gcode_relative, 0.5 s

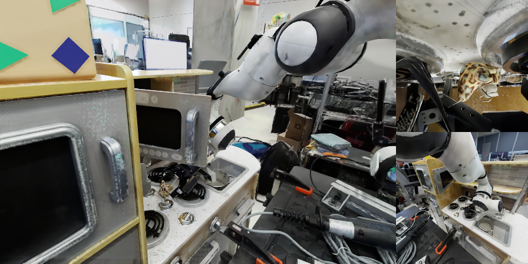R 682 33 23, 19 82 -55, -97 23 1, 85. Camera 231 401 473, 60 -71 -36, -75 -66 4

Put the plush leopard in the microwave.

G91 G1 X0.8 Y0.0 Z-0.3 A-0.1 B0.2 C0.0 S84.4
